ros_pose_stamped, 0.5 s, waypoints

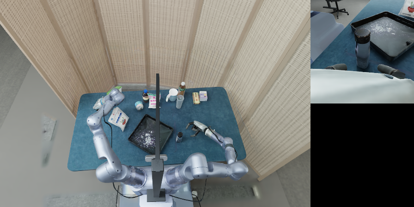R 349 -268 102, -33 82 -46, 93 36 -2, 58, tips -22 89 117, -43 140 132, -35 75 73, -49 70 65, -64 71 56. L 499 342 232, 21 -41 -89, 42 86 -30, 51, tips 11 89 122, 30 135 143, 37 66 97, 46 70 74, 63 69 66. Camera -194 7 1351, 54 -2 -84, -3 -100 0
right_pose: {position: {x: 0.3486, y: -0.2676, z: 0.1021}, orientation: {x: -0.487, y: -0.703, z: -0.284, w: 0.433}}
right_gripper: {position: 0.0584}
right_thumb: {thumb_x: -0.0221, thumb_y: 0.0888, thumb_z: 0.1174}
right_index: {index_x: -0.0433, index_y: 0.1401, index_z: 0.1319}
right_middle: {middle_x: -0.0346, middle_y: 0.0749, middle_z: 0.0730}
right_ring: {ring_x: -0.0490, ring_y: 0.0700, ring_z: 0.0648}
right_little: {little_x: -0.0637, little_y: 0.0715, little_z: 0.0558}
left_pose: {position: {x: 0.4989, y: 0.3418, z: 0.2317}, orientation: {x: 0.192, y: 0.952, z: -0.188, w: 0.149}}
left_gripper: {position: 0.0509}
left_thumb: {thumb_x: 0.0108, thumb_y: 0.0890, thumb_z: 0.1224}
left_index: {index_x: 0.0303, index_y: 0.1350, index_z: 0.1430}
left_middle: {middle_x: 0.0372, middle_y: 0.0664, middle_z: 0.0970}
left_ring: {ring_x: 0.0462, ring_y: 0.0698, ring_z: 0.0740}
left_little: {little_x: 0.0628, little_y: 0.0692, little_z: 0.0663}

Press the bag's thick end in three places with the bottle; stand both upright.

finished: true
